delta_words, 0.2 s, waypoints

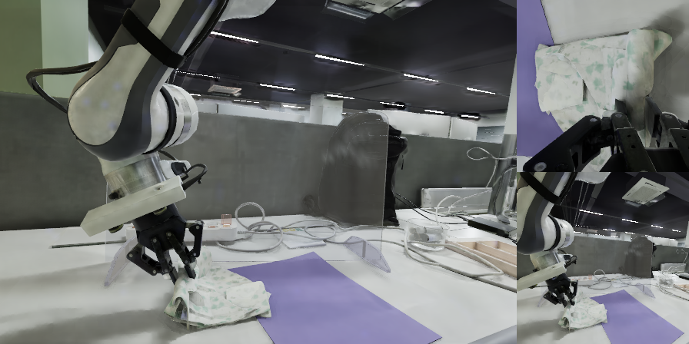R -115 242 429, 42 91 4, -90 42 -14, 24. Camera 291, 1 10 99, 100 -6 0

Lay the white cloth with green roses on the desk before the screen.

R down 2 tipaway 1 tipright 1 close 24
